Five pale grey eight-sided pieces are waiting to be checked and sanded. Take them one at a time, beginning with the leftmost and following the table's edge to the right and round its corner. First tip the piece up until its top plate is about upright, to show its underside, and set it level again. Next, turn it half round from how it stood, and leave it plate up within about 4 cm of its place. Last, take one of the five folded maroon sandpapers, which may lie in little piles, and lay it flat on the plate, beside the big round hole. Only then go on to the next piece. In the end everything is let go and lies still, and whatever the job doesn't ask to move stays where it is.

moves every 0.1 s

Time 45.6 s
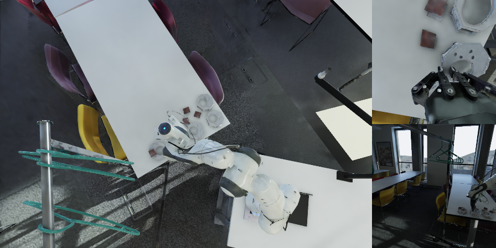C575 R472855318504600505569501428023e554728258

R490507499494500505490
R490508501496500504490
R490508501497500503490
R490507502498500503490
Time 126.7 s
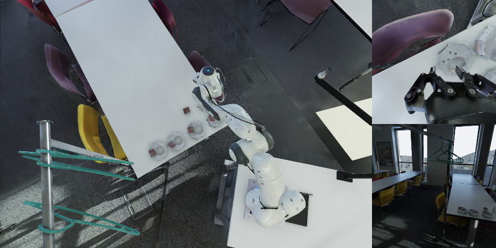C575 R527848395501600501510501401064e575754288

R498501498
R499501499
hold
hold
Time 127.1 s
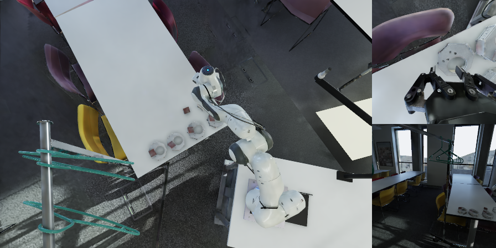C575 R527848395501600501512500401064e575755288

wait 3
R498502499
R497504500
R497509501501500501500
R497513502
R497518503
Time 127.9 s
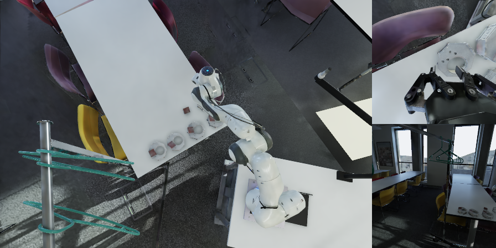C575 R526850394501600500512499401064e575756288

R497520505
R496521506503500502500
R496521507504500502500
R496517507504500502500
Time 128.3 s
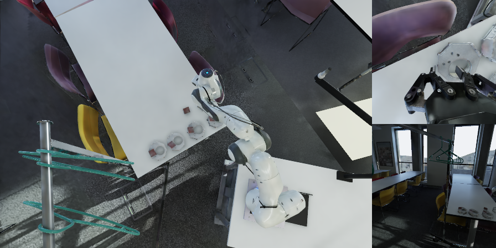C575 R526856394501600500512500401064e575759289

R496513506504500502500
R497507506503500502500
R497504505503500501500
R497502505503500501500
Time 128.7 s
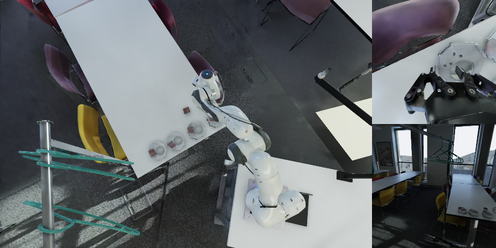C575 R526858394500600500512500401064e575761289

R497501505503500501500
R498500503503500501460
R499500502503500501460
R500500500502500501460
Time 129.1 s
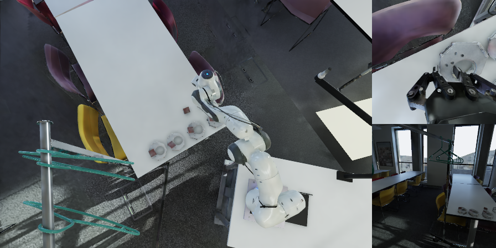C575 R526858395500600502512502401045e575761289

R500501498501500501460
R501500498501500500460
R501500497501500500464
R501500497501500500464
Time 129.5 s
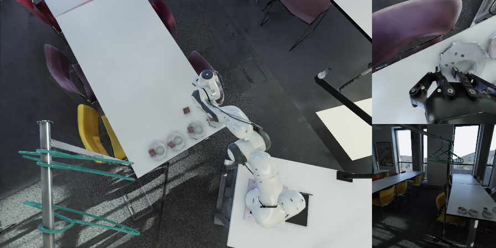C575 R526858396499600503512503401036e575760289

R501500497501500500464
R501500497
R501500497
R501501497
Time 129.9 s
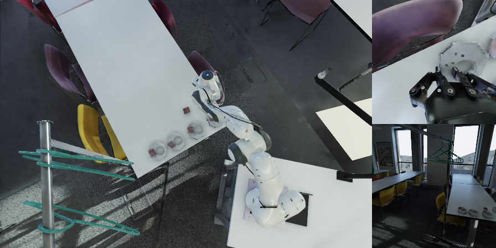C575 R526858396499600504512504401036e575759289

R501501497
R501501497
R501501498
hold
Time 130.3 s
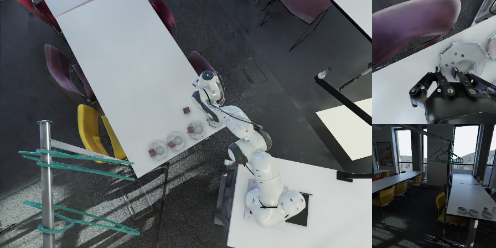C575 R526858395499600503512503401036e575757289

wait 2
R500496500
R500492500
R500487501501500498490
R500482501503500497490
R502478502507501492490
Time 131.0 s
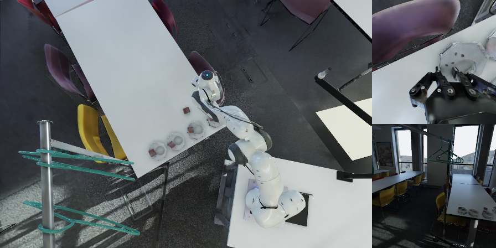C575 R525856395500600504513504401036e574756288

R503475502511501488490
R504470501517502482490
R503466500522502478490
R504463499526502474490
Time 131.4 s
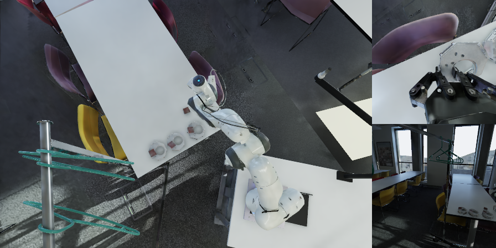C575 R526849396517596521515518403036e568749282

R504461498528502473490
R504461498528502473490
R504463499529501473490
R504466501530501473490
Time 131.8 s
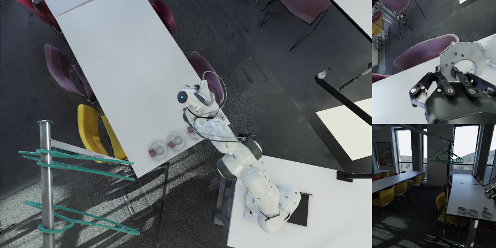C575 R527840395541581542522536410036e557743272

R503468503530501473490
R500472504531501473490
R499475505531501472490
R496479506531500472490
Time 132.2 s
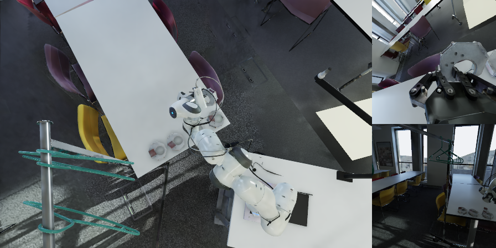C575 R530831395561549563536553423036e546748262

R493482507531500472490
R489485508528499475490
R485488509526499479490
R483491509521498484490
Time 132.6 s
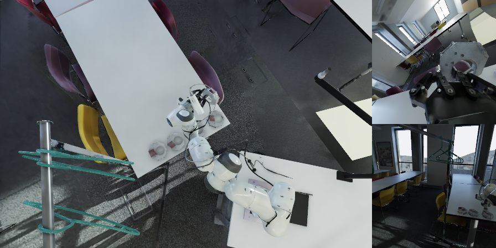C575 R532828395570518569549558435036e539759257

R482492508517498489490
R482493506511498493490
R482493505508498497490
R482494503503498502490
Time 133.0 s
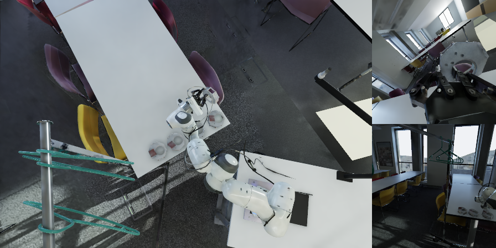C575 R532828396570509571554559440036e539765257

R483495502499499506490
R484499501492499512490
R485503501485499519490
R487509500478499525490
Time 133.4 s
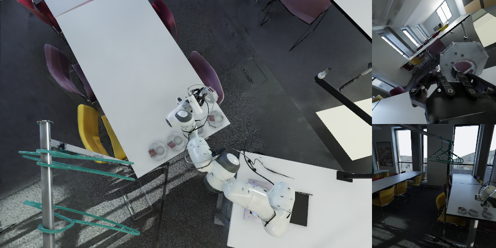C575 R530828397568519570549560436036e540761258

R489511499474500528490
R489514497472500530490
R487516496471499531490
R486520495471499531490
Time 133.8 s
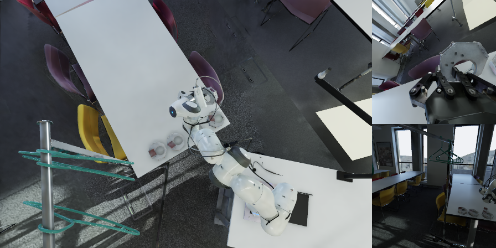C575 R530832397561550561534553423036e546749263

R486522495471498531490
R486525496472498531490
R486526497472498531490
R487527498473499529490
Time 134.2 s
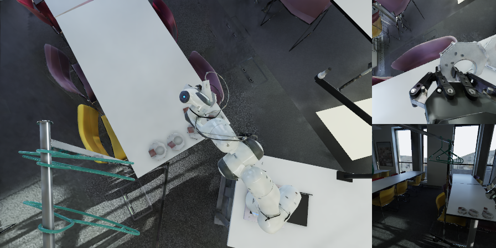C575 R530842395538584538519533408036e559742273

R486526501475499528490
R486523504478499526490
R487522504480499523490
R488520505482499519490
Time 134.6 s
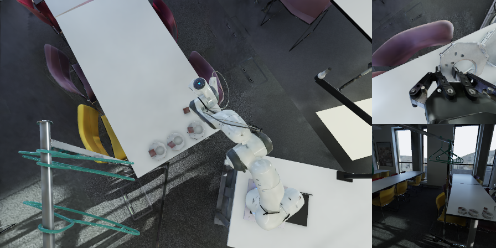C575 R529849393515597518513516402036e570744282

R488519506484500516490
R488515507487500513490
R489513508490500511490
R490510508493500508490
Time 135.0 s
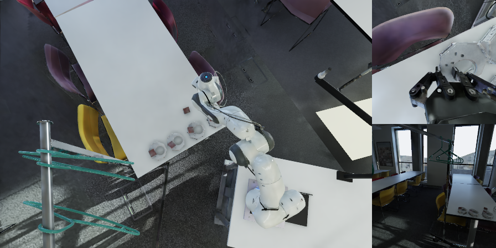C575 R528854393504600506512506401036e574750286

R492508508496500506490
R493507507497500504490
R494507506498500503490
R495506506498500503490
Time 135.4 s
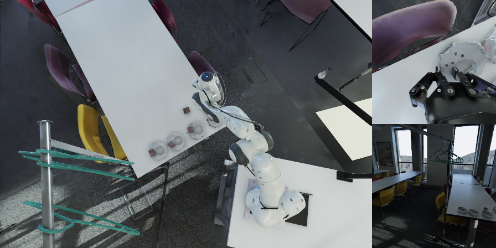C575 R527857393502600505512504401036e575753288

R496505506498500503490
R496502507498500503490
R496501507498500503490
R496500506498500502490
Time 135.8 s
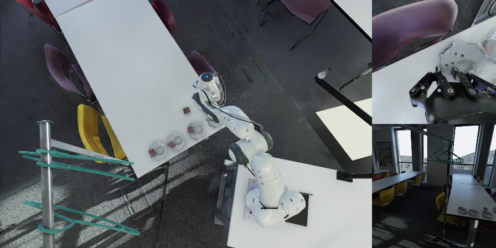C575 R527858393501600504513504401036e575754288

R497500505498501502490
R497500505498501502490
R497500506
R497499506
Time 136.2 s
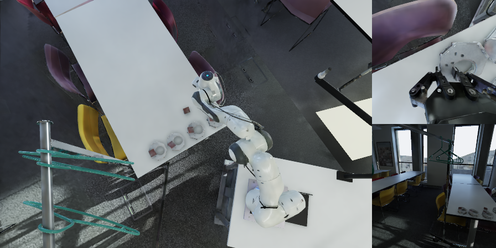C575 R527858393500600502512502401036e575756288

R496498506
R496498506
R496498506
R496498506
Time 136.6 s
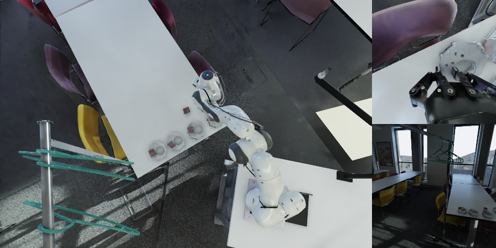C575 R527858393500600501512501401036e575757289

R496498506
R497495506501501501490
R497491507501502501490
R501487508500513501490
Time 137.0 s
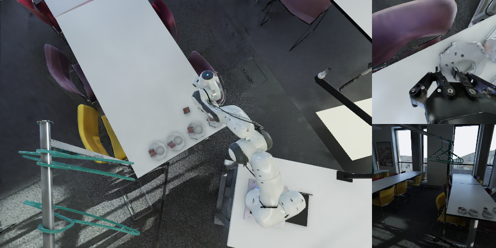C575 R527858393500600500511500401036e576757289

R505484509500523501490
R513484511501541500490
R519484512501554499490
R523484509501565498490
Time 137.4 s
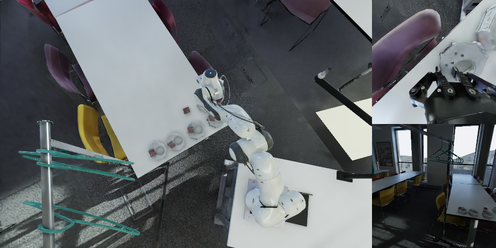C575 R531858394499600498472498404036e576757289

R524484504502570498490
R524484496502573497490
R524484490502574497490
R523484484502575496490
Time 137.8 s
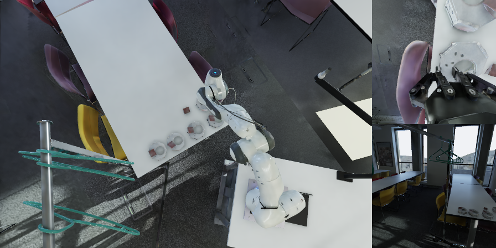C575 R537858394498600497415497447036e576753288

R522484479503575497490
R519484475503575497490
R516484471503576497490
R510484469502576497490
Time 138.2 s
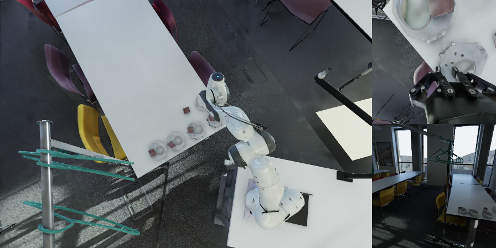C575 R540858387499600497402500519036e572745284

R507484469502576497490
R502484472503573498490
R498484475503569498490
R496484480503561498490
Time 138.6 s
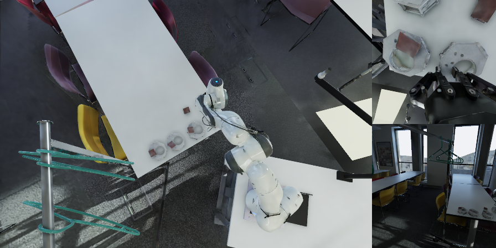C575 R538858379499600496438503578036e566740278

R496485484503554498490
R497485490504544499490
R497486493504536499490
R500488497504525499490
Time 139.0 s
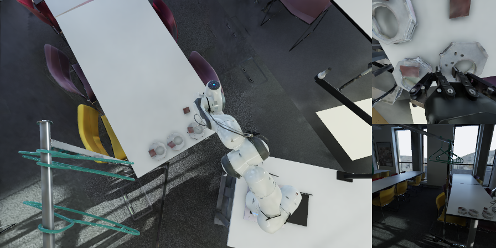C575 R536858375500600496475503597036e562738274

R502490499504518500490
R504493501503511500490
R505495502503508500490
R506496502503506500490
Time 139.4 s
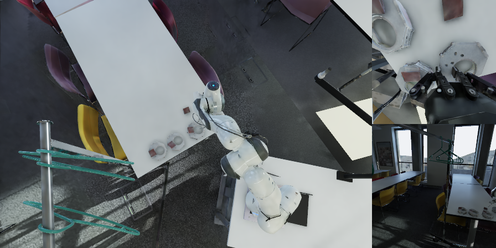C575 R535858375499600497483503599036e561738273

R506498502503505499490
R506498502503504499490
R506498502503504499490
R506498502503504499520
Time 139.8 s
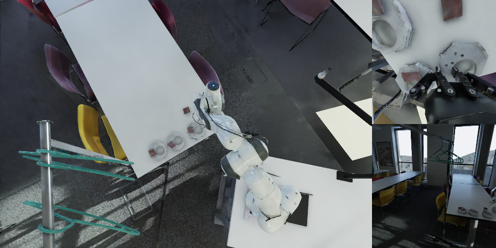C575 R535858375499600497484503599036e561738273

R506498502503504499520
R506498502503504499520
R504496504503504500513
R501491505504503500500
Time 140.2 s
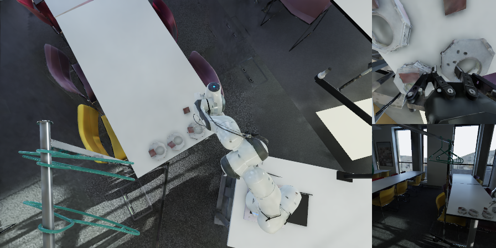C575 R537860374500600497486503599056e561738273

R498489505503501500500
R497490502
R497492499
R499495498
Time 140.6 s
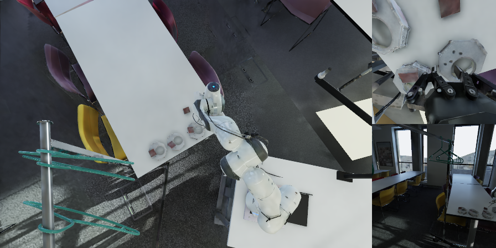C575 R536858376500600500487500599056e561738272

R501497498
R502499499
hold
hold
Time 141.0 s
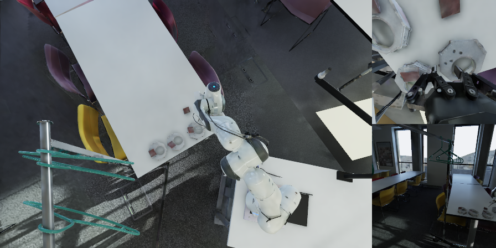C575 R536857375500600500488500599056e561737272

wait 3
R500495501
R500490501
R500480500
R500472500
R492471496499498500500
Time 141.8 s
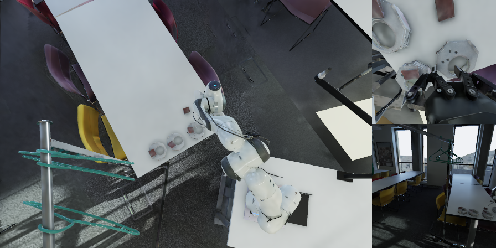C575 R535853377498600501488498599056e561735271

R484473492498496499500
R465483488498492498500
R450491486498488498500
R437497486498486497513
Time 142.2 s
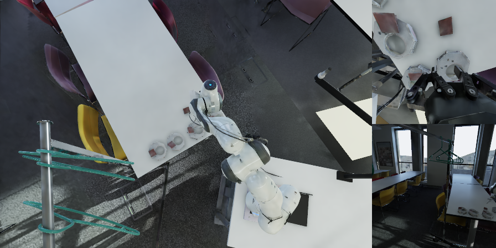C575 R528847375498600502482498598056e561732269

R431501488498485497513
R436505493498486497510
R443509498499487497500
R456513502499490497500
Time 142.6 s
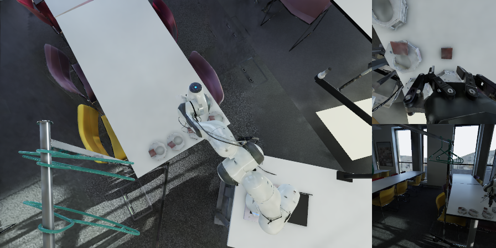C575 R505845369497600501467498594069e556737267

R465515503499492497500
R477515504499495497500
R485513504499496497500
R493510504498498497500
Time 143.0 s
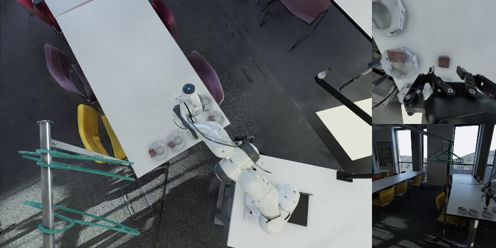C575 R498848369497600501462498592069e554742268

R497507503498498497500
R499506503498499497500
R500505503
R501505503
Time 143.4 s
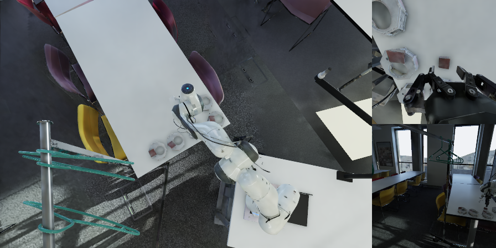C575 R498849369499600500460500592069e553744269

R499504504
R497502504
R495499503
R495498501
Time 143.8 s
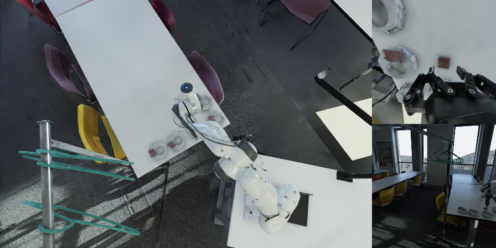C575 R498850370501600499460501592069e553747270

R497497500
R499498499
hold
R501500498
R501500498
R501500498
R501500498
R501500499
R502500499
R502500499
R501500499
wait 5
R500501500
R501504500
